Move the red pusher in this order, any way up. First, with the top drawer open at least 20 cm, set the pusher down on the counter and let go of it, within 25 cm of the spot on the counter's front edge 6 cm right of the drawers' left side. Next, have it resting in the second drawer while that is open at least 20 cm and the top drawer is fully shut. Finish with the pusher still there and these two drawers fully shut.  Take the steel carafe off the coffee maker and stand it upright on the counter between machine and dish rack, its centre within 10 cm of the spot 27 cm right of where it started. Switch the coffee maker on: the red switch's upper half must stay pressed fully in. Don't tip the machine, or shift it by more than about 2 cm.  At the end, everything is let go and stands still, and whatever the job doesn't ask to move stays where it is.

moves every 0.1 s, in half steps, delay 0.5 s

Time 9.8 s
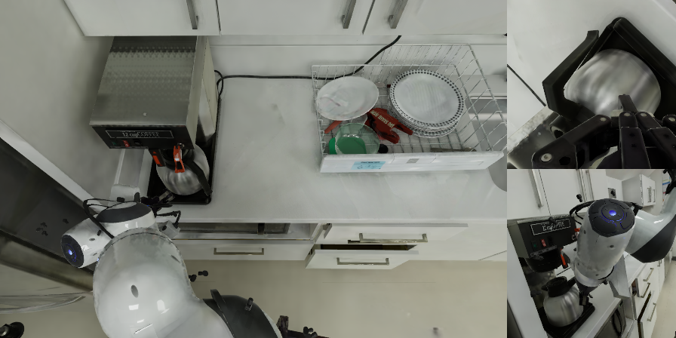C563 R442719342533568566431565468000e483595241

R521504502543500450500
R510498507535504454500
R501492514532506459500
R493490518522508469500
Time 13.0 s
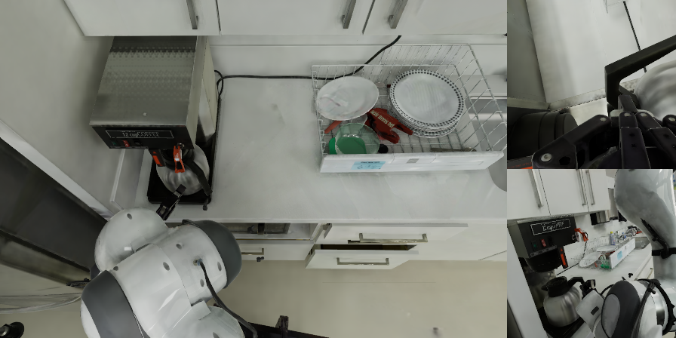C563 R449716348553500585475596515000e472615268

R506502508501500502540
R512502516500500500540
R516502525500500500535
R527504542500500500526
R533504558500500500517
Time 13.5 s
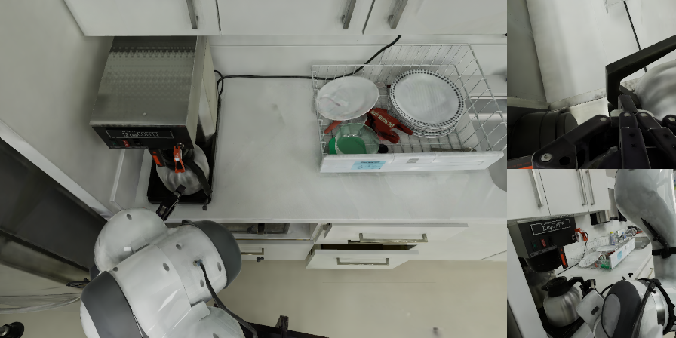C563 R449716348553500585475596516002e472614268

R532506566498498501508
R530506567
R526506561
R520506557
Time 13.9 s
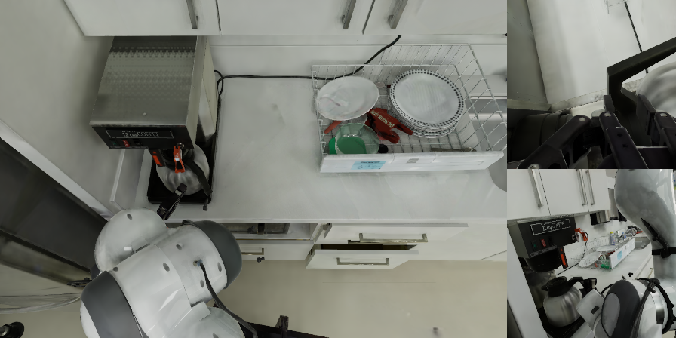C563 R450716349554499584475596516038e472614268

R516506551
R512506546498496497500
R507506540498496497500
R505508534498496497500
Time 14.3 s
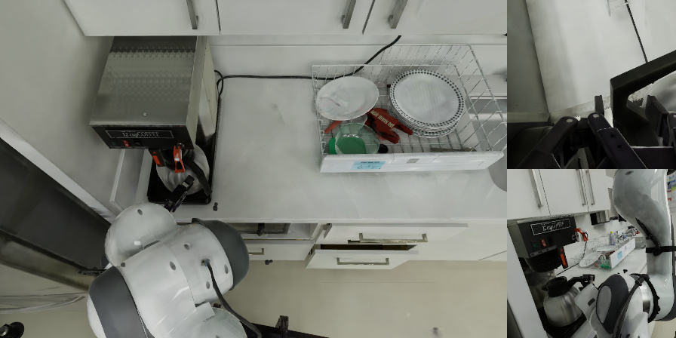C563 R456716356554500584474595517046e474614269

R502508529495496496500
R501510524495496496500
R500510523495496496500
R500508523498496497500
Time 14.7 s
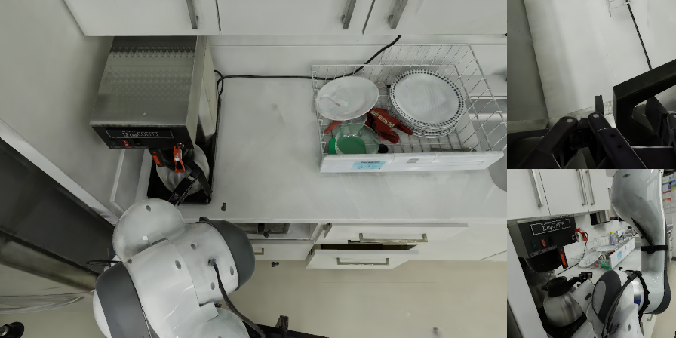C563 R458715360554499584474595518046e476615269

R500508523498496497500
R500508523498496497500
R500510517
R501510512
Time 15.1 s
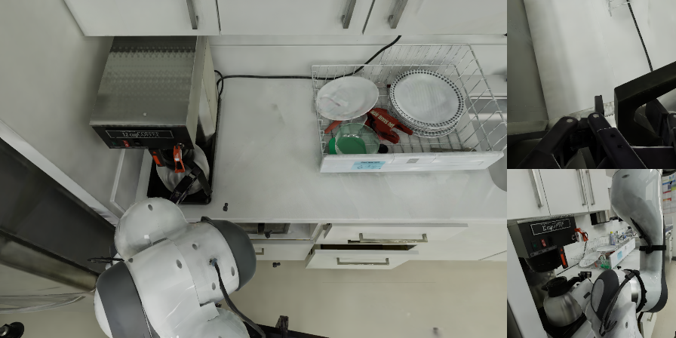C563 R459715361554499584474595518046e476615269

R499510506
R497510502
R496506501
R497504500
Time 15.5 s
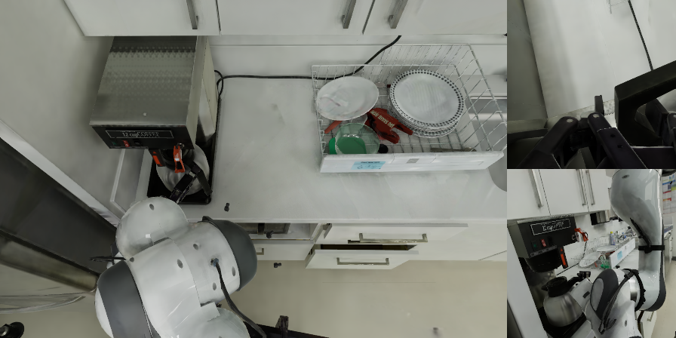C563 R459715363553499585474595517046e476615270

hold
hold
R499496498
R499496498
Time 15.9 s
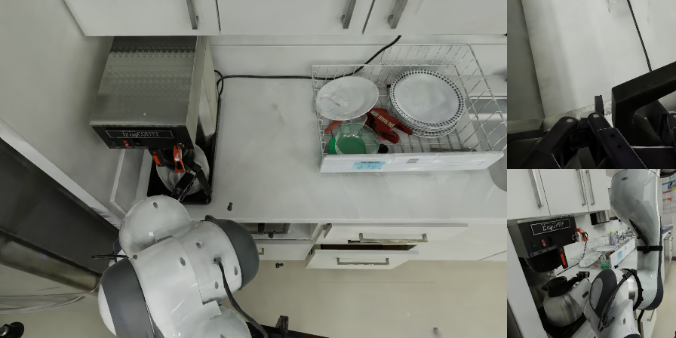C563 R459716364553500585475595516046e477615270

R499496498
R499496498
R499496498
R499496498
R499496498
R499496498500500500460
R499496498500500500460
R500496497500500500460
R500496497500500500466
R499504498498500501475
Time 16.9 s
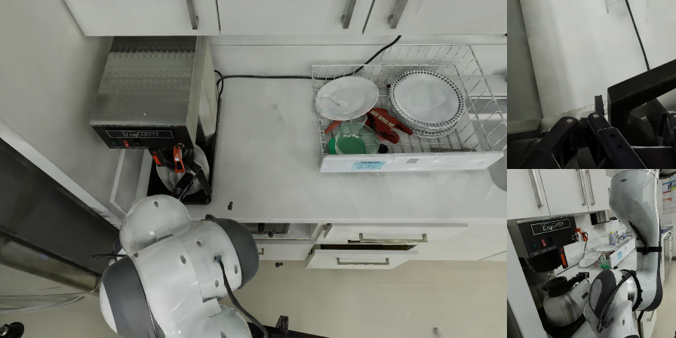C563 R459717364553500585475595516046e477616271

R499504498500500503475
R500498497500500503475
R500494497
R499476496
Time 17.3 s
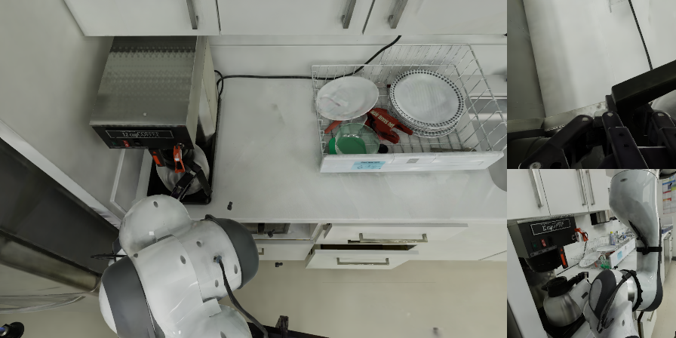C563 R459716364553499585476596516024e477616271

R500460493
R500446490
R499432488
R500428487
R502426489
R507428492507500500490
R512432496510502500490
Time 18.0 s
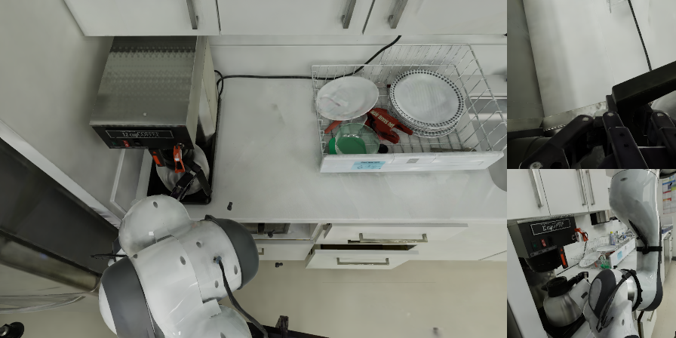C563 R458716364553500585476596515024e477615270

R516434498512502499490
R514436499512502499490
R514438499512502499490
R514438499512502499490
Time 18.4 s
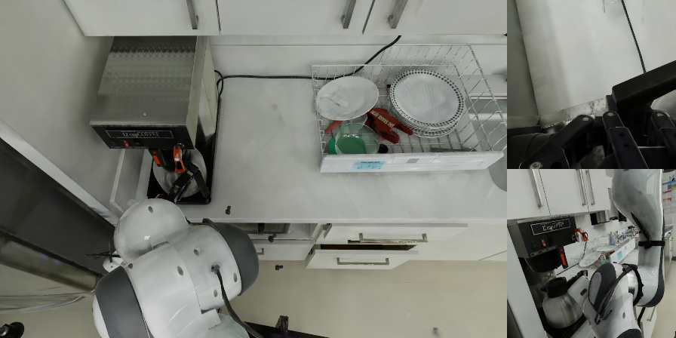C563 R457714362552504585474596511024e477612267

R512440499512502499490
R509450498509502498490
R504466499507502500490
R502484499
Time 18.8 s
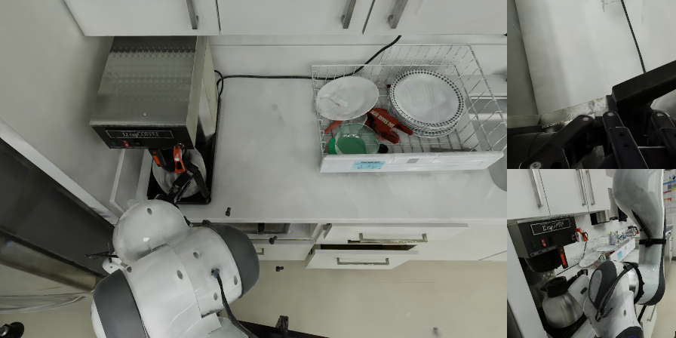C563 R457714362552504585474596511024e477611266

hold
R498508501
R500510503
R500508503
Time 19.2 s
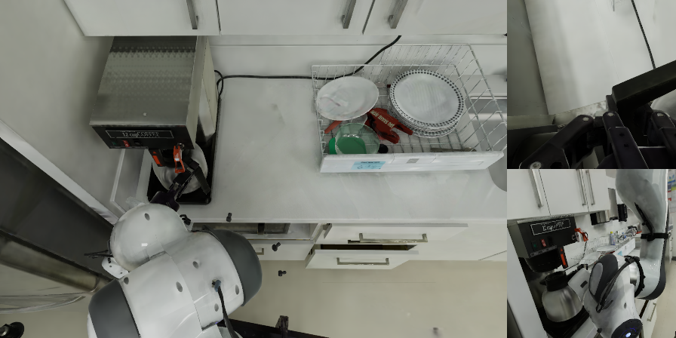C563 R459706362553501585474596515024e478608263

R498508504
R498508504
R498508504
R496506505
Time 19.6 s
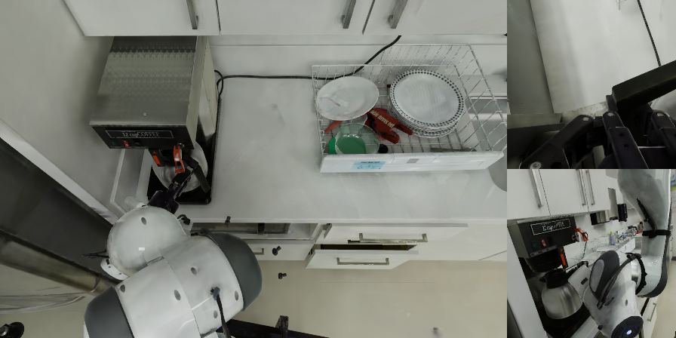C563 R459705362553500585475596516024e478607262

R496502505
R496500505
R496498505
R497498502
hold
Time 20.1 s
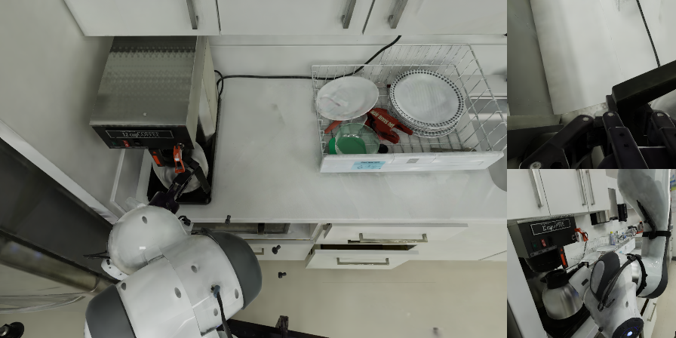C563 R459706361553500585475595516024e478608262

hold
hold
R515500496
R532500496499502498490
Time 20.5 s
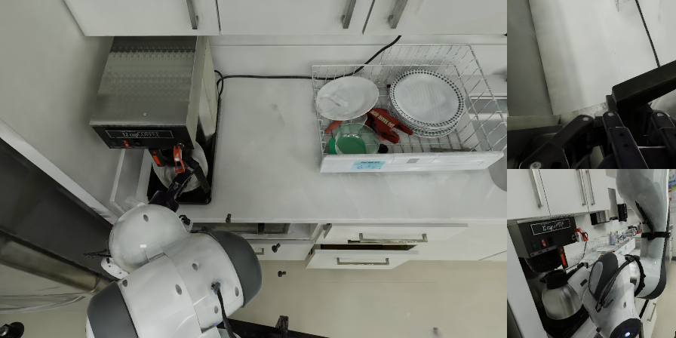C563 R459706362553500585474595516024e478608263

R572500493499506498490
R613500491499510498490
R645496487500512500490
R660492483500510500490
R658488481500508500490
R653486481498506501490
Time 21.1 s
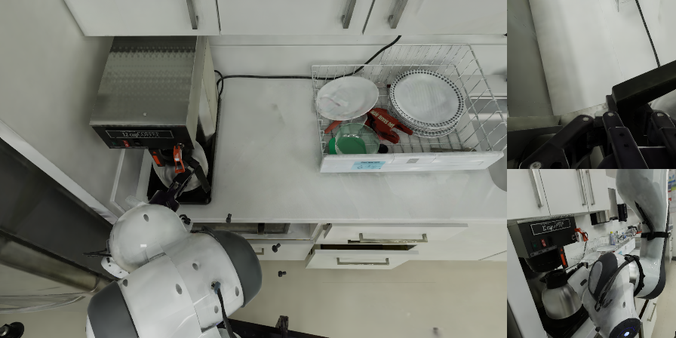C563 R460706362554500584475595516024e479608263

R649486479498504501490
R646488478498502501490
R643492478497500502490
R640496477497500502490
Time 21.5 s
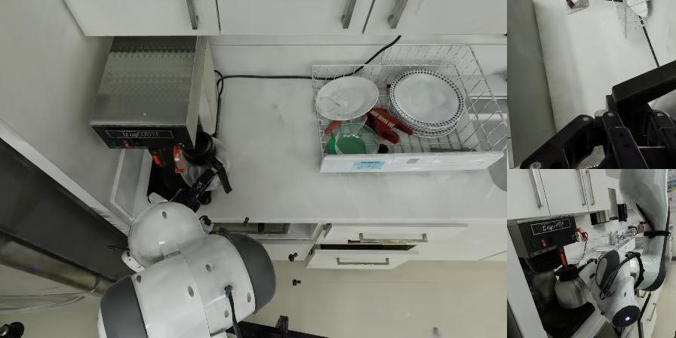C563 R482708362562499579477595519024e483607262

R618516481
R598532484
R566550488497496502490
R544564492495496504490
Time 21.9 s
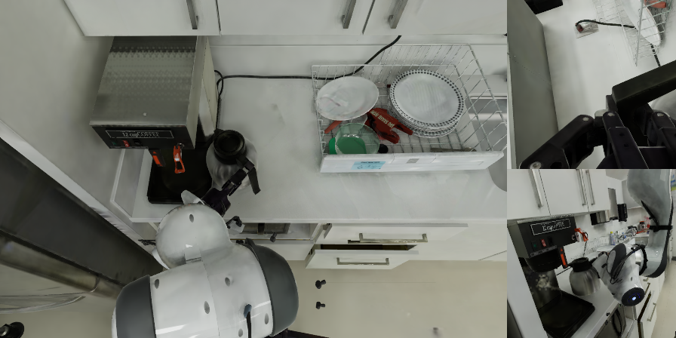C563 R504707360566498575479595521024e489604259

R524562495495496504490
R513552498
R508536501
R510522503
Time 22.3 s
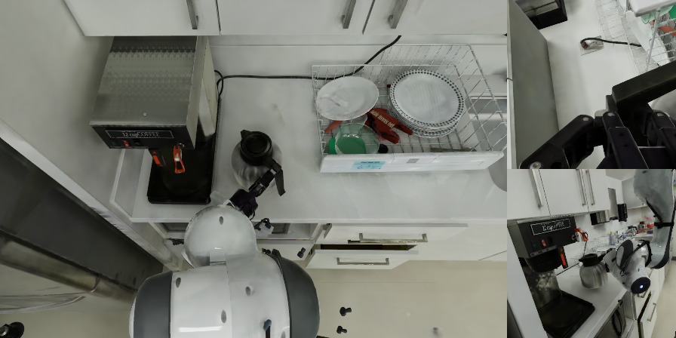C563 R520709359567497574479595522024e494604258

R510512503
R510508500
R510508497
R510508497
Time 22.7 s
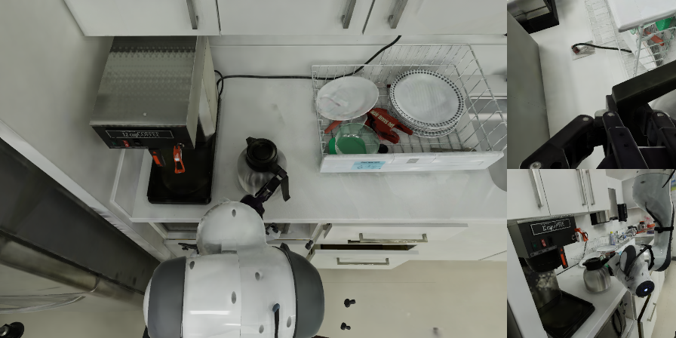C563 R522717358566500575478596519024e495607262

R509508496
R506508495
R504508495
R501508494
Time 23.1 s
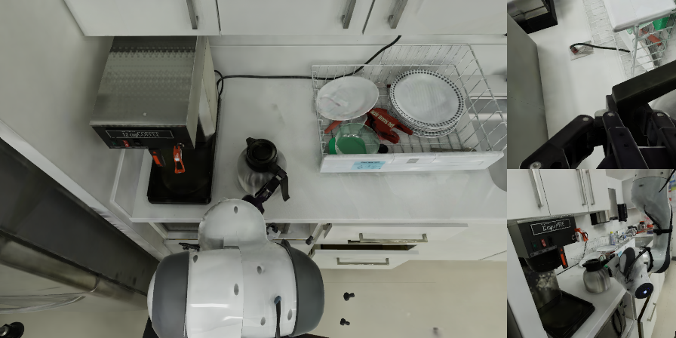C563 R522718359566499575478596520024e496608263

R501508494
R501508494
R501508494
R501508494
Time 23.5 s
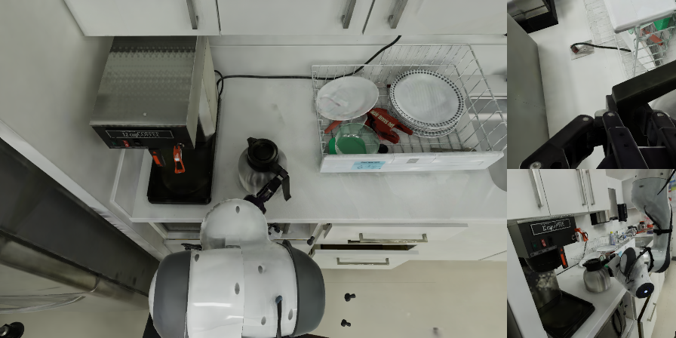C563 R523718359565499576478595520024e496608263

R501508494
R501508494
R501508494
R501506494
R501506494498500501519
R499506496498500501519
R499506496498500501519
R498506497497500500512
R488504491
R480502487
R463500468
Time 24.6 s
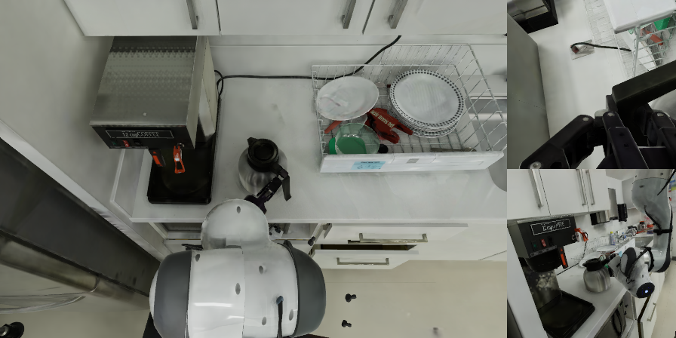C563 R523718359565499576477595521031e496608263

R451496452
R442494436
R436492428
R442486429492512513500
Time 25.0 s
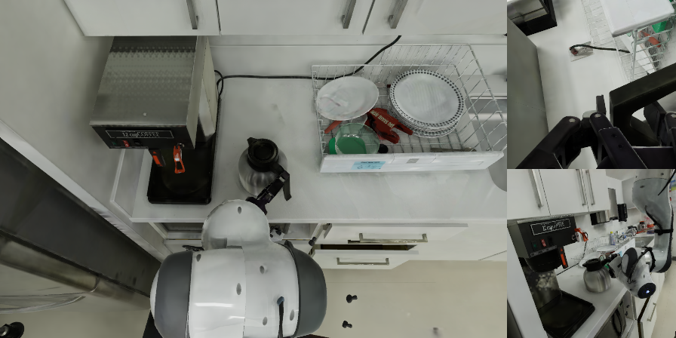C563 R523719358565500576477595520043e496608263

R450480430487520530500
R468472441482526543500
R482464453481526552500
R502462459482528556500
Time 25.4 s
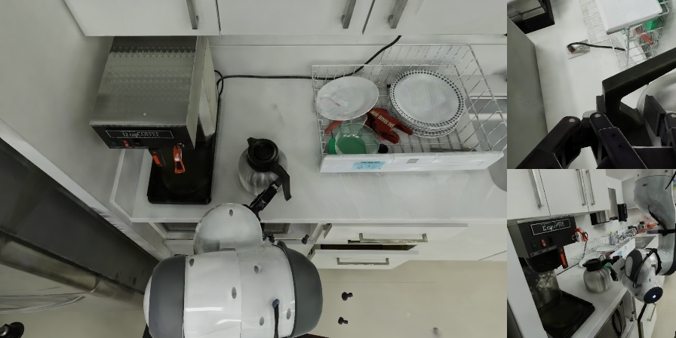C563 R516720350565501576476595519043e494606261

R514466462480528557500
R521470464482526559500
R525476466482524559500
R533480468483524560500
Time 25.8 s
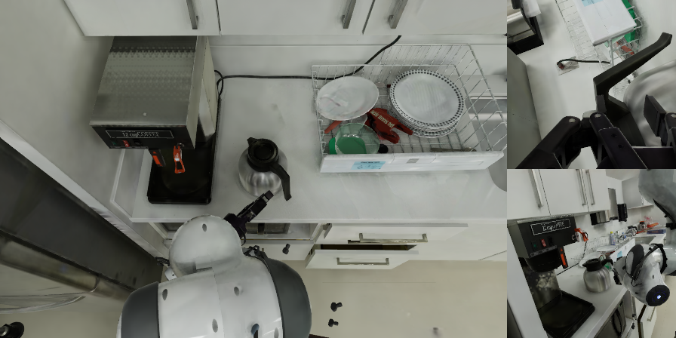C563 R510720341571519568461591516043e490600251

R539484468483522560500
R547488472484522562500
R555492474486520561500
R560496477486518558500
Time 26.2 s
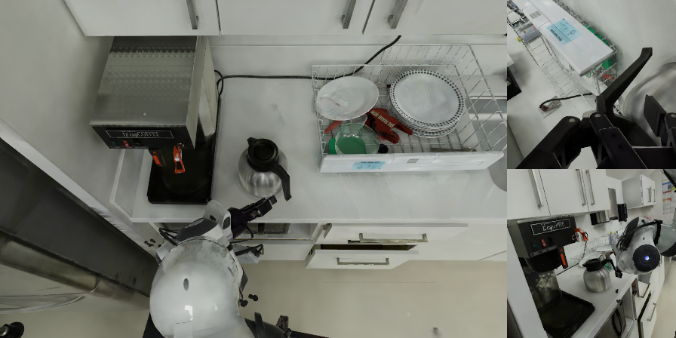C563 R513717336570546555437576516043e488592234

R564500479488516554500
R566506481489514548500
R567508482492512543500
R568512484493510538500
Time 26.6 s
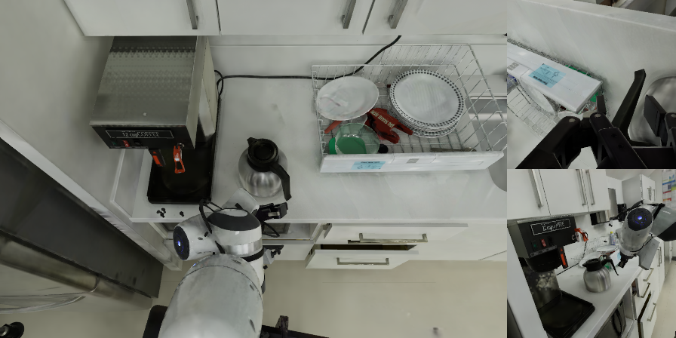C563 R521716330558571541419554520043e488590223

R569516486494508535500
R575524487494508532500
R579530489493508530500
R588540487494508529500
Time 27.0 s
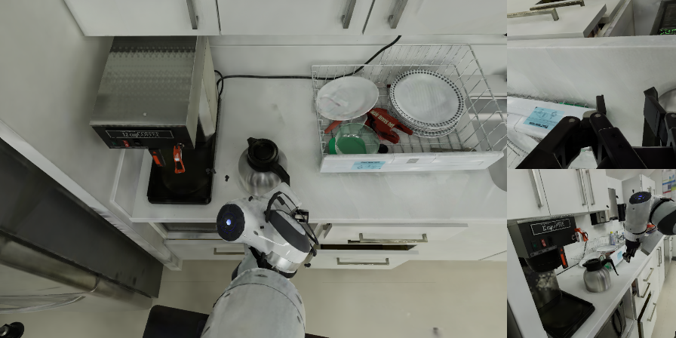C563 R531716326540586531409532527043e491590220

R596546488496510528500
R608552491500512523500
R614556492503514520500
R611560495505514516500
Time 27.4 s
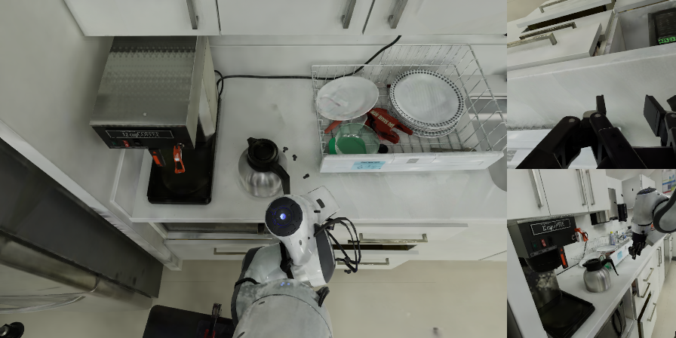C563 R544718321527593526408517534043e495590220

R606562495508516514500
R600560497511516512500
R598560497514516512500
R589558499516516511500
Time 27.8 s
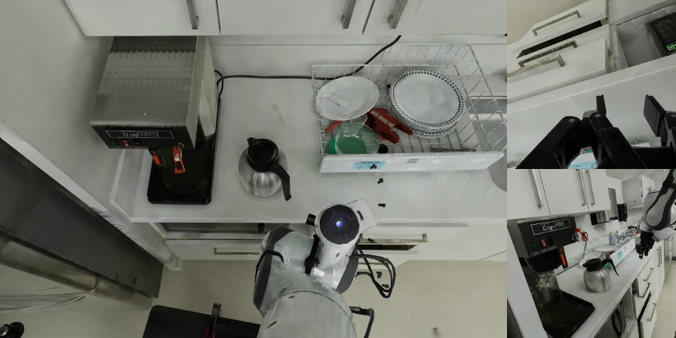C563 R558723315516596525410504543043e499591224

R583558501518518511500
R580562503522522516500
R578566501526524518500
R577570503531526524500
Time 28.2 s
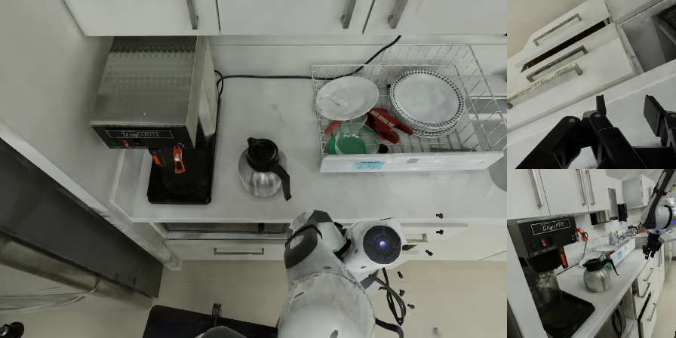C563 R572730310511595529415494553043e505594232

R575574504536530528500
R573576508540532533500
R570578510542534536500
R564580515543534538500
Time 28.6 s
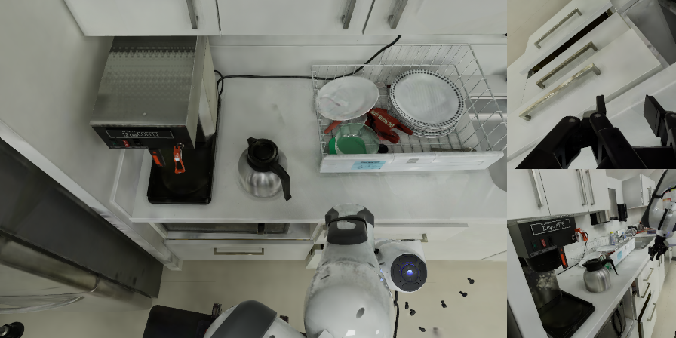C563 R582737306509592537424482563043e513598237

R560582517542536539500
R556584521542536539500
R552586523540536540500
R549592528540536540500
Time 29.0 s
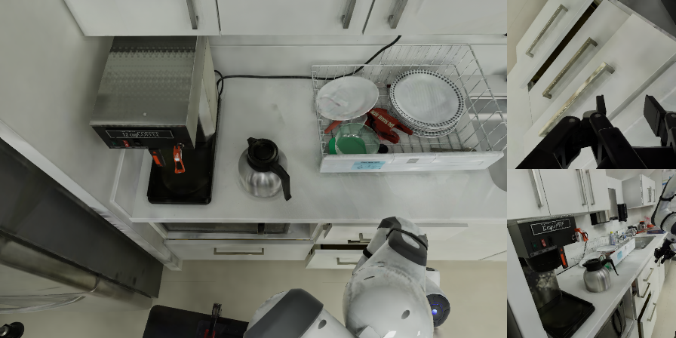C563 R591746301503586551441460570043e524603238

R545596534540538540500
R544600545536536535500
R541600554534532529500
R536586555528524521500
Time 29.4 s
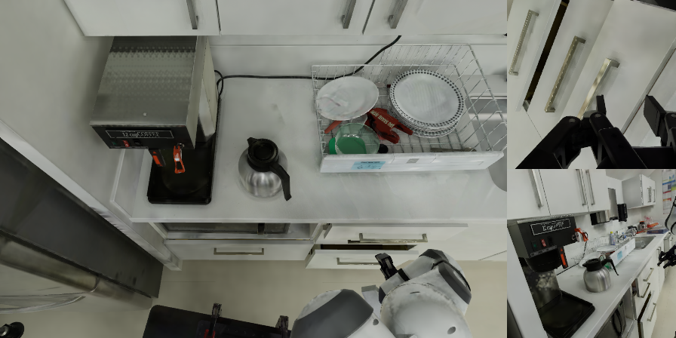C563 R597756300497574567466436569043e537612238

R531570552522518516500
R526546541514512509500
R523526530511508504500
R519514526507506502500
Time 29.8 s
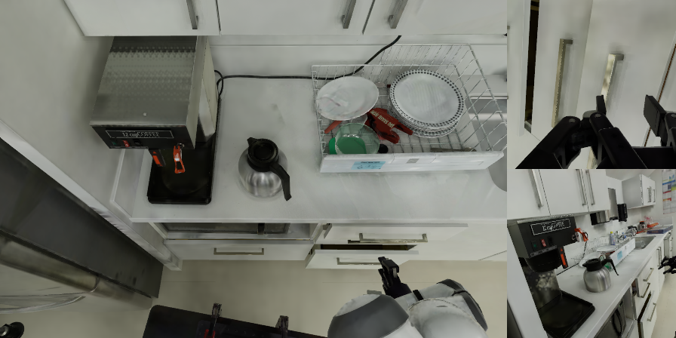C563 R600767302498561579491421561043e548623237

R516508521506504501500
R513508518
R510510517
R508512514
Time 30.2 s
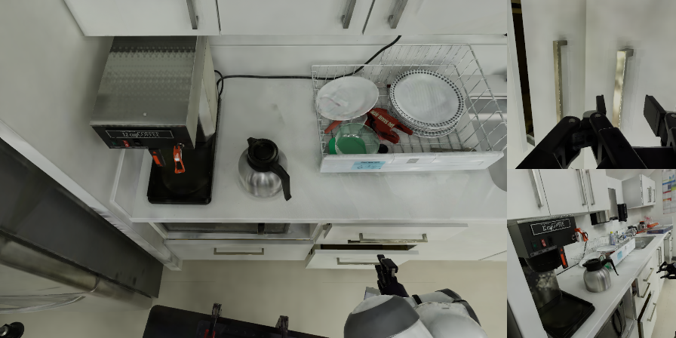C563 R602775306500555583499417555043e554632238

R506512511
R502510506
R502504503
hold
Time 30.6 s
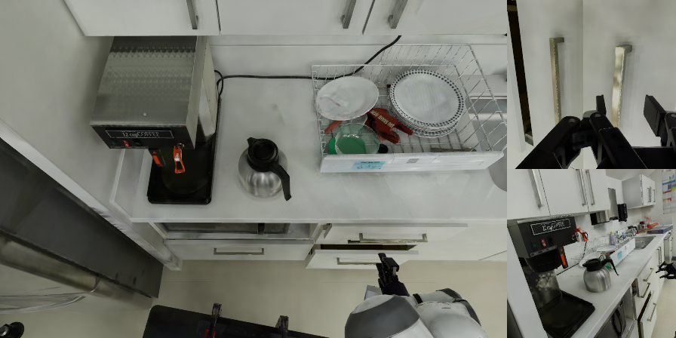C563 R604775307501554584500416554043e555633238

hold
R499496498
R496496498
R496496498
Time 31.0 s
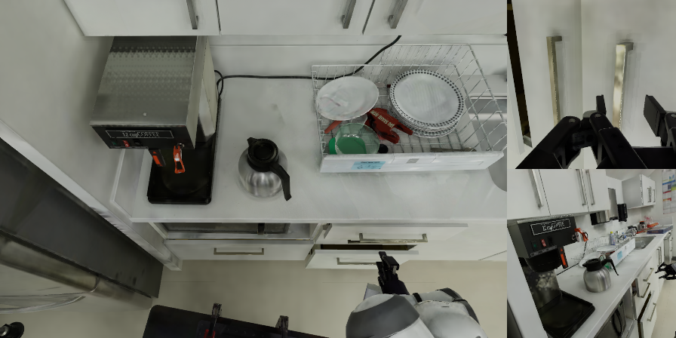C563 R604776308501553585501415553043e556635238

R496496498
R496496498
R496496498
R496496498
R499502508
R501508522
R509520548
R518534574
R521546582
R521558579
R518558561
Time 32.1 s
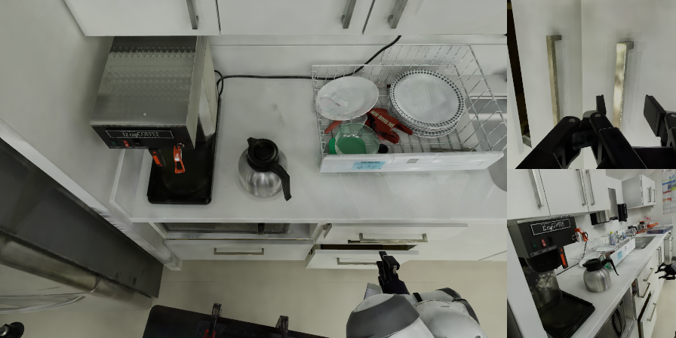C563 R604776309501553585501415553043e556636239

R518554547
R519544528
R519536518
R517528510
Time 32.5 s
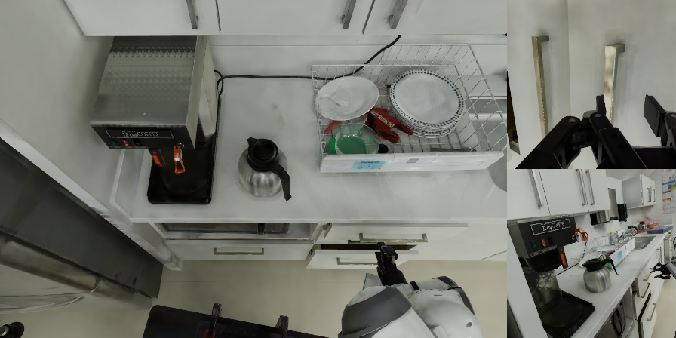C563 R605778319500552586500414552043e556639243

R515524506
R512522503
R511520504
R510520503
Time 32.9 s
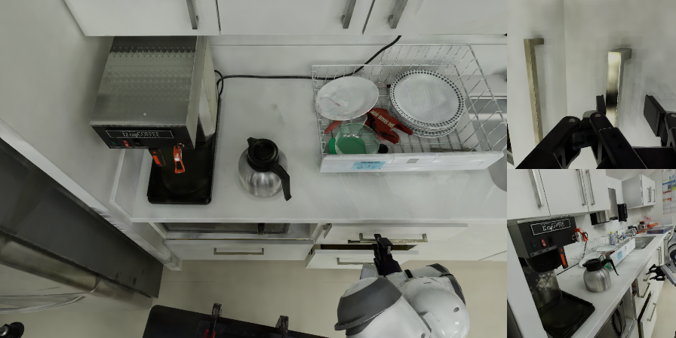C563 R605782325500552586500414552043e556644246

R510520503
R508518504
R505514504
R504508502
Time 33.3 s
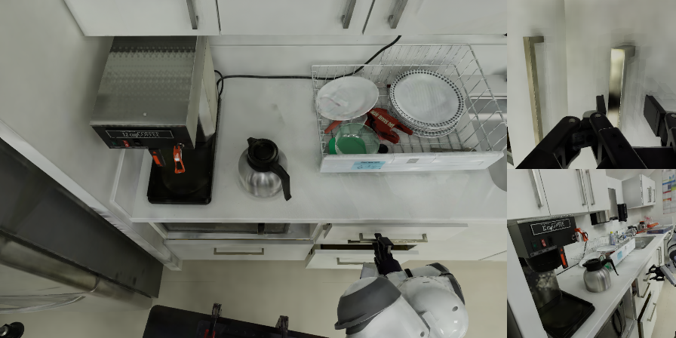C563 R606782325500552586500414552043e557645247

hold
hold
R499496498
R499496498
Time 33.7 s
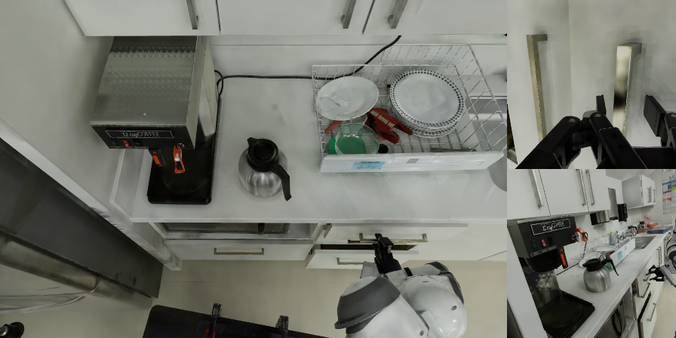C563 R607785326501553585501415553043e557646247

R499496498
R499496498
R499496498
R499496498
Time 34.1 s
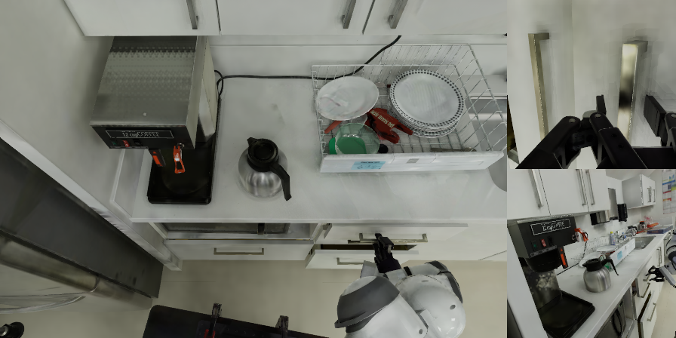C563 R607785326501553585501415553043e557647247

R499496498
R499496498
R499496498500500500460
R499496498500500500460
R498496497500500500460
R498496497500500500469
R498496497500500500478
R498498497500500500483
R497498490500500500483
R498498484500500500483
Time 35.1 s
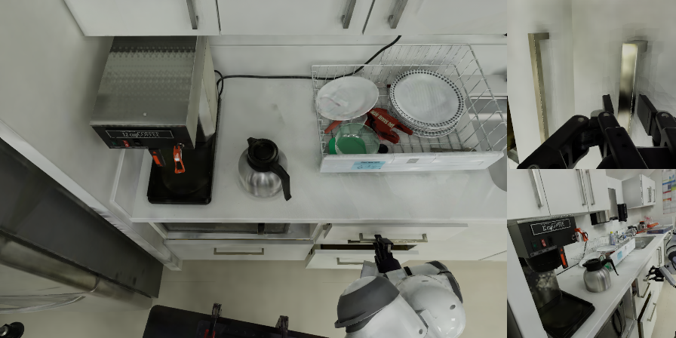C563 R607785326501553585501415553021e557647247

R498496457
R497496430
R495496394
R497496365
R496494348
R496494341
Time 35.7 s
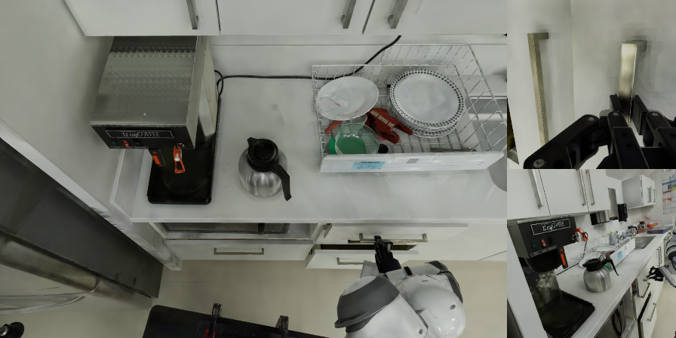C563 R607785326501553585501415553017e557647247

R496494341
R497496345
R497496350
R497496352
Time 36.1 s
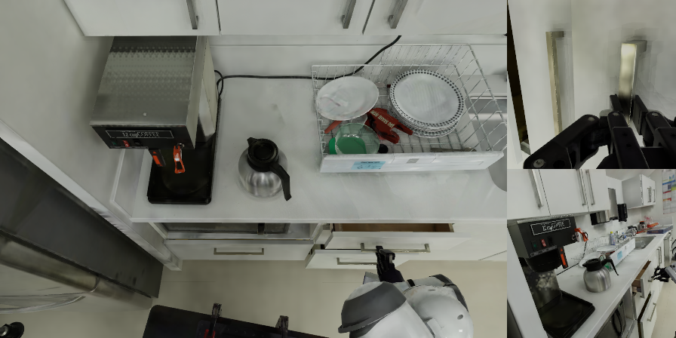C563 R607785312502554584501416554017e558644242

R498496357
R498496357
R497496372
R498496387
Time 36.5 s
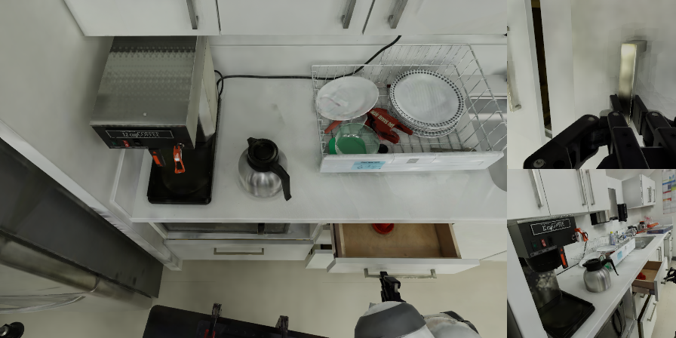C563 R607785290502554584501416554017e560640234

R499496416
R500498440
R499498466
R501498482
